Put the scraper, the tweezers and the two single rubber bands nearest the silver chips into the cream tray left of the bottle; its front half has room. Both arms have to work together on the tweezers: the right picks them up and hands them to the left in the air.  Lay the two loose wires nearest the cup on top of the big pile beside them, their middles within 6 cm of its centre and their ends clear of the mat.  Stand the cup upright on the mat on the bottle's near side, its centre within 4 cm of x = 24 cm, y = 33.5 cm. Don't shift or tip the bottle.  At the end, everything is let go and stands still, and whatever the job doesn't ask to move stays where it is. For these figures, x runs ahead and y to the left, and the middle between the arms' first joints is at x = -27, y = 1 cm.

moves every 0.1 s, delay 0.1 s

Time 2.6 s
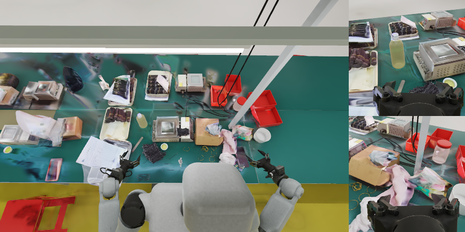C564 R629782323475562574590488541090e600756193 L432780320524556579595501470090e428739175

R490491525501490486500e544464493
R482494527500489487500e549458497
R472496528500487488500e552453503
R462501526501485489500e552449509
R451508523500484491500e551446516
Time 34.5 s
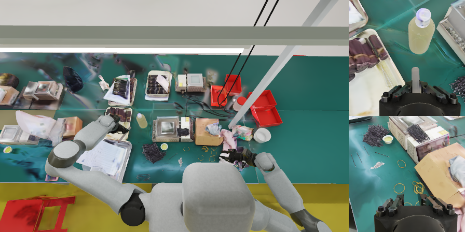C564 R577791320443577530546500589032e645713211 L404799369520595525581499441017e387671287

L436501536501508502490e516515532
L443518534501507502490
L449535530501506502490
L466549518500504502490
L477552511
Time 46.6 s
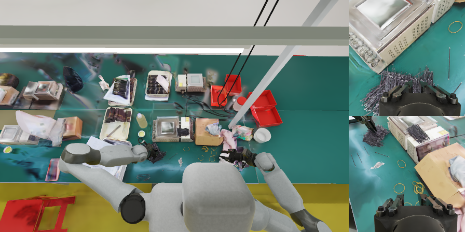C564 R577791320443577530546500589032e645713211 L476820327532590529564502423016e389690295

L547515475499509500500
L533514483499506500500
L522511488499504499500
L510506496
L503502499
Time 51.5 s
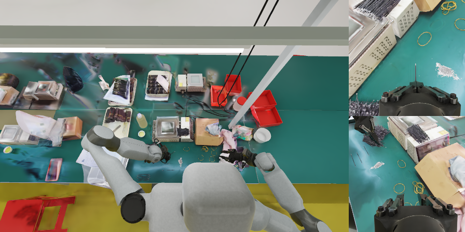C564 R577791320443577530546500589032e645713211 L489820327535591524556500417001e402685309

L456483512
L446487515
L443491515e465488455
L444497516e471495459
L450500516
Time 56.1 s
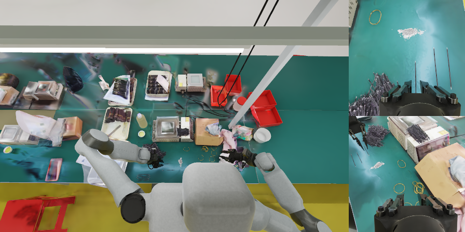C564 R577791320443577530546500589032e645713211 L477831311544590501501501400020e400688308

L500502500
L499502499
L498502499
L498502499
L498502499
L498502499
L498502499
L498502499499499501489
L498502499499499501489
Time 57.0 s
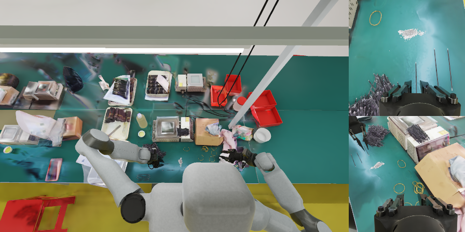C564 R577791320443577530546500589032e645713211 L478832311544590501501501400017e400688308

L498503498500500501492
L499503498
L500503498499500501491
L499503497499500501492
L498501498
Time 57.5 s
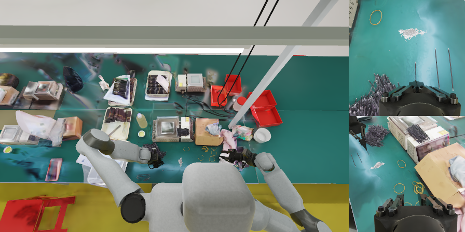C564 R577791320443577530546500589032e645713211 L478832311543590501501501400001e400688308

hold
L497491501
L496481503
L497473508
L496470509
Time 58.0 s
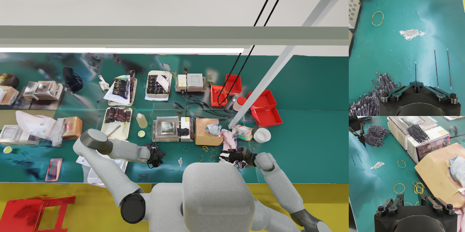C564 R577791320443577530546500589032e645713211 L476826312543590501501500400001e399684306

L497481506
L499493502e494498494
Le496502496
hold
hold
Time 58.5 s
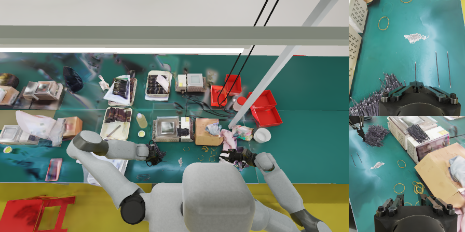C564 R577791320443577530546500589032e645713211 L475821314543590501501500400001e395679302

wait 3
L494494506
L487487513
L474484528
L464484537
L459489542
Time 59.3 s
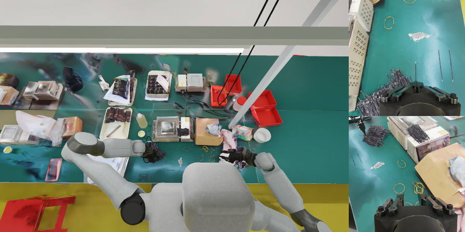C564 R577791320443577530546500589032e645713211 L467815321543590499500499400001e393676298

L460495540e491498487
L470509529e495509497
L482520520
L492521507
L496517504
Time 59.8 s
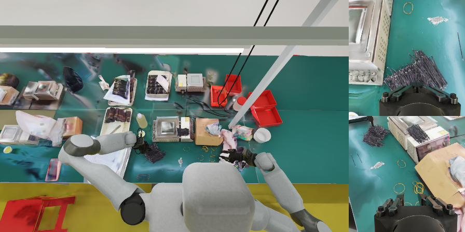C564 R577791320443577530546500589032e645713211 L455820333543590501501500400001e391677296

L499511502500500500521
L499506501500500500521
L500502502501500499516
hold
hold
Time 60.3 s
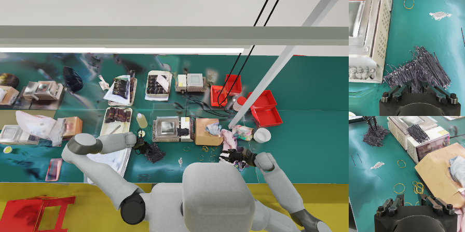C564 R577791320443577530546500589032e645713211 L455823334543590501501501400021e392678297

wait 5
L502489499500499500500
L504478499
L525477496500493498500
L544482492500488497500
L558489485500486496500
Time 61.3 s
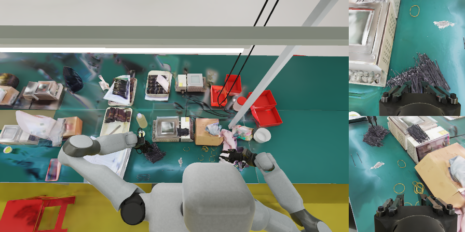C564 R577791320443577530546500589032e645713211 L463815333544589507512502401021e391678296

L563495485500485495500e502522508
L566499481499485495500e506529514
L565499483500485495500
L566499482501486495500
L565500482500485495500
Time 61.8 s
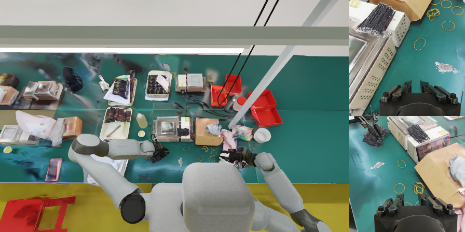C564 R577791320443577530546500589032e645713211 L497814328546585525545502411021e399693305

L564504481500485495500
L564507483501486495500
L562512483501486496500
L561516485501485496500e566545529
L552519487501487497500e566536524
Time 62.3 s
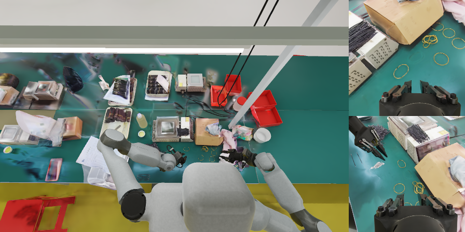C564 R577791320443577530546500589032e645713211 L528819322542581541569501427021e420713318

L542519490502490499500
L528516494501493499500
L520512494500495499500e535507507
L508507499e523496508
L503502500
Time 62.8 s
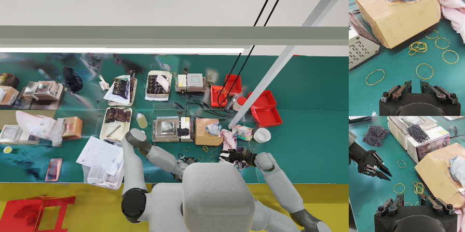C564 R577791320443577530546500589032e645713211 L540825319539579546576501435021e439723323

L498501501
hold
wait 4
L505503505
L510506511
L512507514e519489507
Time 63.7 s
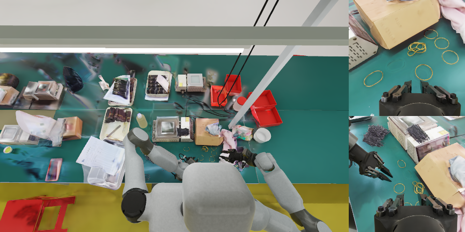C564 R577791320443577530546500589032e645713211 L541826321539580546576501435021e443722325

L509507511e520486508
L507505511
L504505508
L503505505
L502506502e508495503
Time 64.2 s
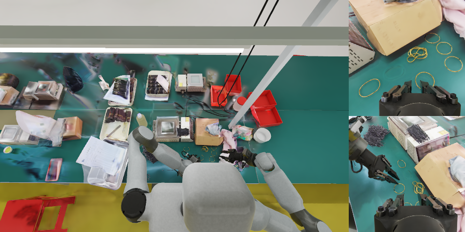C564 R577791320443577530546500589032e645713211 L544829325539580547576501435021e449719326

L502506501e510494503
L501505503
L500505503
L501506501
L501504500
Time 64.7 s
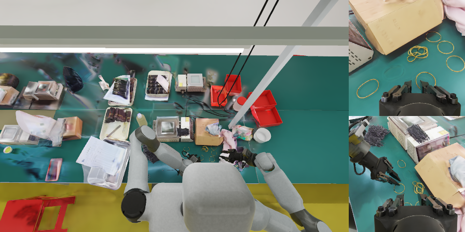C564 R577791320443577530546500589032e645713211 L545831326539579547576501435021e451719327

L500503499
L499503499
L499503499
L499503499
L499503499
L499503499
L499503499
L499503499500501500489
L499503499500501500489
L499504499499500500492
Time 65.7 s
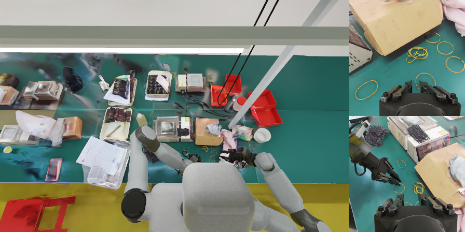C564 R577791320443577530546500589032e645713211 L545832326539579547575501434011e452719327

L500504499
L499504498499500500491e504497501
L498504498499500501492e505496502
L498503498
L499502498
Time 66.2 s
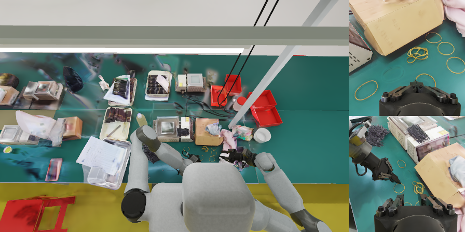C564 R577791320443577530546500589032e645713211 L546832327539579547576501435000e452717327

L496492498
L494483499
L493472502
L492468503
L495479502
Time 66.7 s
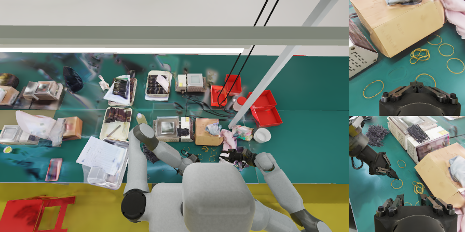C564 R577791320443577530546500589032e645713211 L542823327538580546576501435000e449713328

L500491501
L501498500
L501498501
L501498501
L501498501
L501499501
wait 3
L491492502
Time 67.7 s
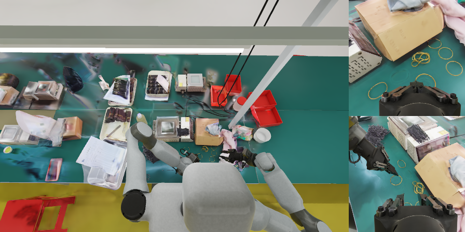C564 R577791320443577530546500589032e645713211 L542822326539580546576501434000e445708328

L481485504501499500500
L464479506500497500500
L451477505499496500500
L441481508500495500500
L439487507500495499500
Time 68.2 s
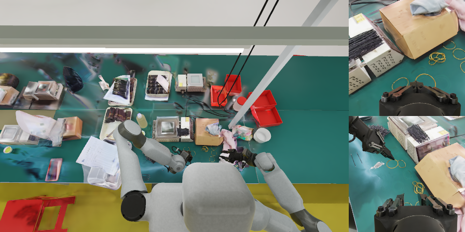C564 R577791320443577530546500589032e645713211 L522812331536579549579501439000e429699324

L436495507499495500500
L435499507499495500500
L434501508500494501500
L433502509500494501500e446488457
L435501510499494500500e447489451
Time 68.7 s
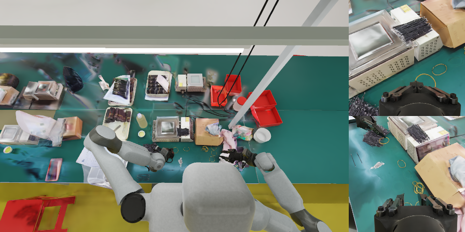C564 R577791320443577530546500589032e645713211 L489810336532579552584501446000e402688308

L434501511499493500500
L434500514500494501500
L433501514500494501500
L434501516500493501500e469497444
L433501517500493501500e473502444
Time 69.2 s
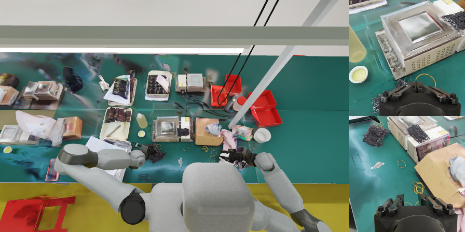C564 R577791320443577530546500589032e645713211 L457811342527580554589501455000e382684283

L434501519501494500500
L433501521501494500500
L433501522500493501500
L433500522500493501500
L434500523501493501500e494511473
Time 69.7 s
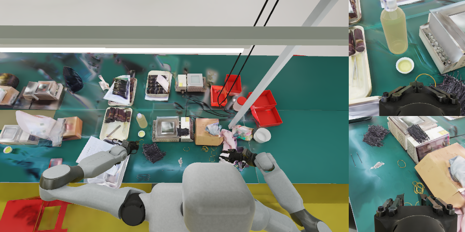C564 R577791320443577530546500589032e645713211 L422811353521579557594500465000e374686262

L433501523501493501500e496510482
L434500525500493500500
L433500526500493501500
L433501527500494501500
L434504525500494501500
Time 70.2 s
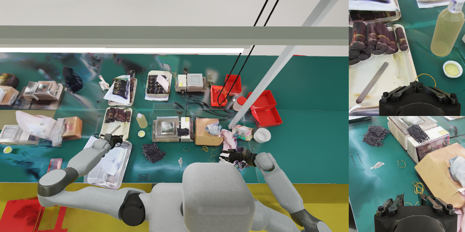C564 R577791320443577530546500589032e645713211 L394811364516579559597499474000e374688262

L442519521500494502500
L453533516500495501500
L472540506
L483539502
L494530499
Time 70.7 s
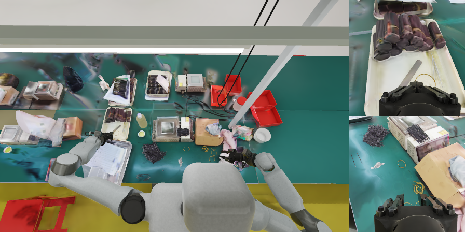C564 R577791320443577530546500589032e645713211 L375825371512579560598500481000e378690277

L497521499
L498511500500500501521
L500506500500500500521
L500503500500500500516
hold
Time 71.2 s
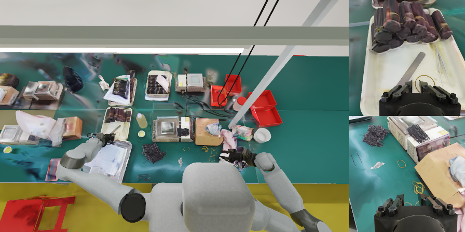C564 R577791320443577530546500589032e645713211 L375830371511579560598501480020e380694282

hold
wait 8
L501488498
L502475498
L518460498
L535452497501500499500
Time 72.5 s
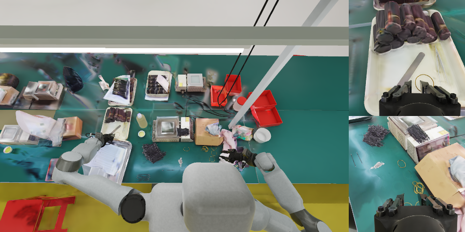C564 R577791320443577530546500589032e645713211 L377821368509580559598502481020e378690275

L557466492500501498500
L568483490
L574494484499502499500
L573496483e499503498
L574496484499501498500e501503505
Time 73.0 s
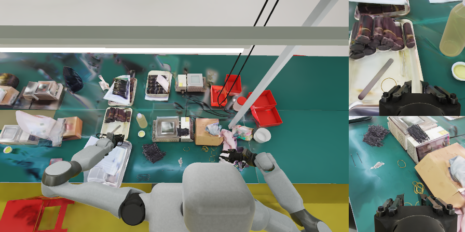C564 R577791320443577530546500589032e645713211 L405815362509581558598503481020e376686268

L573497483498501498500
L572496483
L572496483
L571498482499501499500
L571498482498501499500
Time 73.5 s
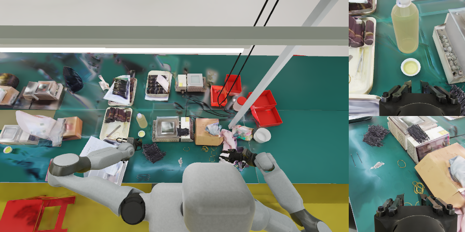C564 R577791320443577530546500589032e645713211 L438815352509583555598502482020e381687281

L571497483
L570497482499502499500e526515542
L570497481498502499500e531519543
L570497483
L571499484499501499500
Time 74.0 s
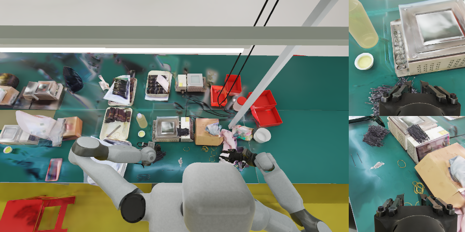C564 R577791320443577530546500589032e645713211 L472814343509584553598502481020e397694303

L569502483
L568507484499501499500
L566512484
L558515488499500499500
L549518490e557516521
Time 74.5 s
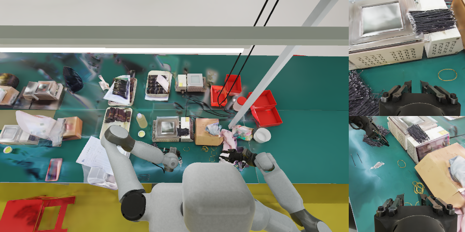C564 R577791320443577530546500589032e645713211 L505820333509586550598501480020e422706321

L533514496e546505516
L523510499500501501500
L510505502
L505500503
L501498504
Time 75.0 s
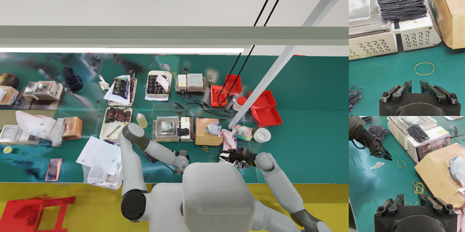C564 R577791320443577530546500589032e645713211 L515825331509587549598501480020e437711327

L501498503
L501498503
L501498503
L501498503
L501499502
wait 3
L502502507
L503505513
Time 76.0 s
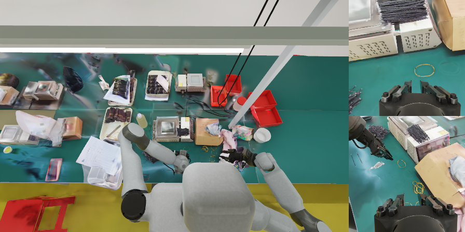C564 R577791320443577530546500589032e645713211 L515825333509587549598501480020e438710327

L502508516
L502509512e509496503
L501508509e510495503
L500505509501499500500
L499506506
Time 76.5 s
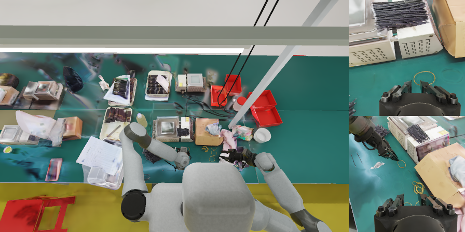C564 R577791320443577530546500589032e645713211 L516828339509586550598501481020e440710327

L500506501
L500506500e507498502
L500506501e507497502
L499505502
L499506501
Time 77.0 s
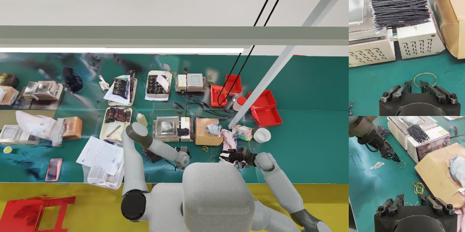C564 R577791320443577530546500589032e645713211 L516831340509586550598501481020e442710328

L500504499
L500502499
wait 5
L499501499
L499501499
L499502499500501500489
L499502499500501500489
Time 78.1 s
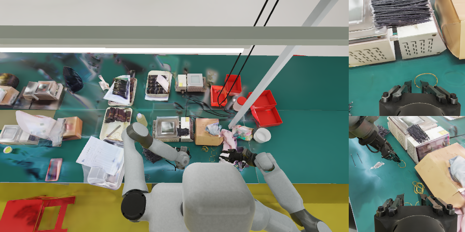C564 R577791320443577530546500589032e645713211 L517832340509586550598500481014e442710328

L499503499500500500492
L500503499
L500503500500500500491
L500503499499500500492e505497501
L500502498e505496502
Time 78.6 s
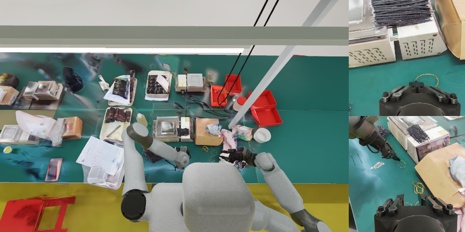C564 R577791320443577530546500589032e645713211 L517832340509586550598500482001e442709328

L500501498
L497492497
L495482496
L493473498
L492469497
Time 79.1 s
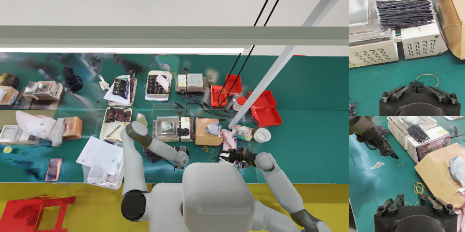C564 R577791320443577530546500589032e645713211 L514827339509586549598501481001e441706328

L495480498
L500492499
L501498500
L501498501
L501498501
hold
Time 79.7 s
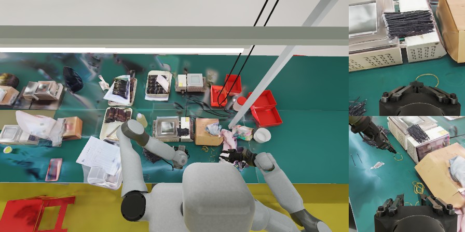C564 R577791320443577530546500589032e645713211 L513822338509586550598500481001e436700327

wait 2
L490493501
L479486501
L460483502501500500500
L447483501
L437489500502500500500
